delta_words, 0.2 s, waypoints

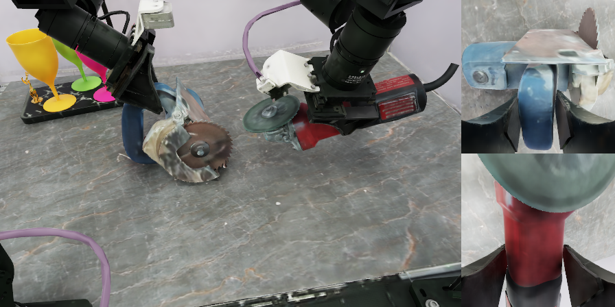R 167 312 428, -17 94 30, -10 -32 94, 62. L -140 299 472, 73 67 12, 15 0 -99, 37. Camera 441, -2 68 73, 100 4 0

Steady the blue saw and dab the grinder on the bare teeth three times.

R right 10 up 6 near 3 cw 1 close 41 L right 3 down 2 away 1 tipaway 0 close 37
